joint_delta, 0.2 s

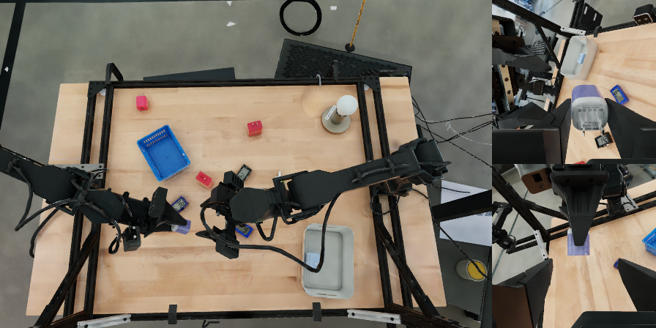R joints 15 105 95 -21 5 28, -120 70 292, -12 85 -52, 94 -8 -34, 62. L joints -23 62 51 -18 -8 61, -128 129 271, -24 -84 -49, -28 54 -79, 29. Camera -185 -17 996, 26 -1 -97, -2 -100 1

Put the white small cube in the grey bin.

R496504504508495497500 L503498496513497502471
